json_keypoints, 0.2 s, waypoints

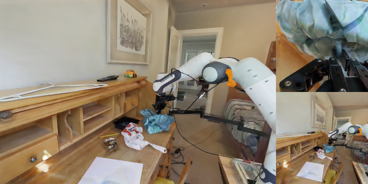R 572 -485 137, 3 -10 -99, 73 68 -4, 9. Camera 403 610 550, 31 -93 -21, -95 -32 3
{"arm": {"points": [568.2, -473.5, 256.2, 561.8, -495.3, 137.4, 583.1, -475.3, 136.2]}}

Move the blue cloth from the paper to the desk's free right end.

{"arm": {"points": [571.3, -474.5, 245.8, 571.4, -489.4, 126.3, 585.7, -475.3, 126.3]}}
